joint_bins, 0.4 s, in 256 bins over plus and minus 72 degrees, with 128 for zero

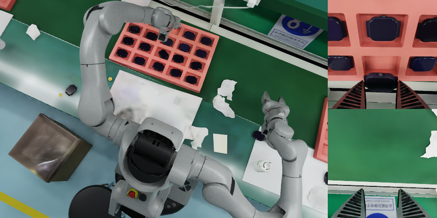R joints -92 -61 52 -138 -71 58 41, 456 -367 173, 71 3 -71, -5 100 0, 61. L joints -71 24 159 -93 19 -5 -23, 672 222 76, 50 3 -86, -6 100 0, 57. Camera -70 -63 1392, 21 10 -97, 41 -91 -1

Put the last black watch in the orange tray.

128 128 128 128 128 128 128 132 135 129 125 130 130 132 125 111
